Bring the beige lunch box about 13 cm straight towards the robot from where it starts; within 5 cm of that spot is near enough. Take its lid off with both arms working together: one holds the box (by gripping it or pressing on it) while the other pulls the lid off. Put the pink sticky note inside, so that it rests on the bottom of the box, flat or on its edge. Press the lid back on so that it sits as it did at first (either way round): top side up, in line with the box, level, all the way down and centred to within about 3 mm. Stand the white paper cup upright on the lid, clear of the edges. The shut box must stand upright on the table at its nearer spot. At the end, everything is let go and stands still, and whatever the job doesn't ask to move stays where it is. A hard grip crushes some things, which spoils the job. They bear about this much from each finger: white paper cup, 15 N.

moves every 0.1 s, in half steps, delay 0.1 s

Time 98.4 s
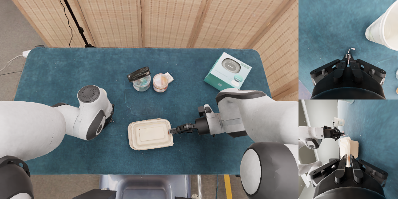C568 R529698290406533489533594504011e566570245 L455711308500600500535500594003e438557240

R500486500500500497490 L500436500
R500466500500500497490 L500420497
R498446499501500496490 L501424496
R500440497 L501434493
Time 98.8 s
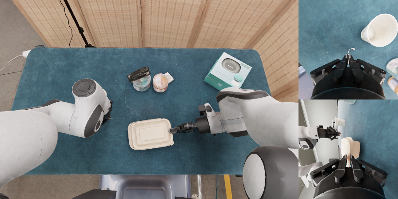C568 R529692291407535489534594504009e566567242 L455697309500600501535499594003e438553230

R499452494 L501454496
R500460497 L500464497
R500478497 L500484497
R500488497 L501496498
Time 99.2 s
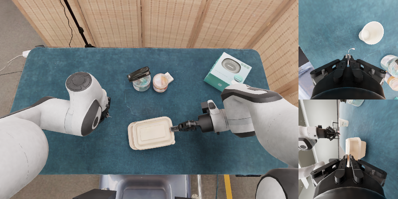C568 R529684291407536490535593505007e565562236 L455689309500600501535500594003e439551222

R498498496
hold
hold
hold
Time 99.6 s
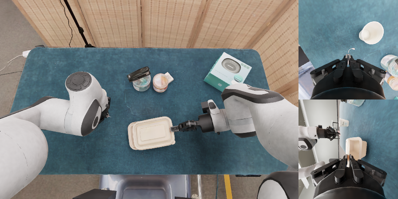C568 R529684290407536489535593504007e565562235 L455689308500600500535500594003e439551222

hold
hold
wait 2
R500500500498500512493
R500500500497500523493
